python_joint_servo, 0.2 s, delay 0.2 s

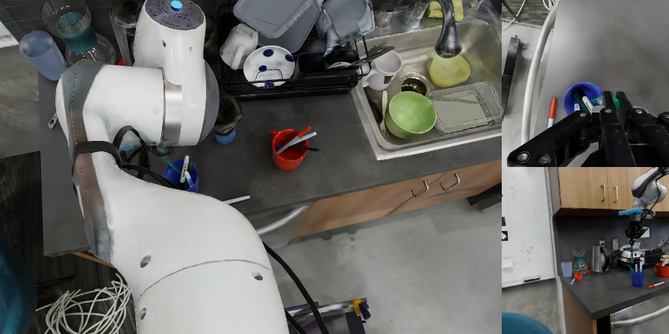R joints -1 -21 6 -133 21 113 76, 441 114 265, -1 32 -95, 98 18 5, 10. Camera 99 -11 932, 36 -8 -93, -20 -98 1
arm.servo_j([-0.024, -0.359, 0.113, -2.313, 0.371, 1.965, 1.324])
arm.gripper.move(0.010)

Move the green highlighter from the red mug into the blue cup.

arm.servo_j([-0.014, -0.335, 0.109, -2.396, 0.405, 2.051, 1.302])
arm.gripper.move(0.000)
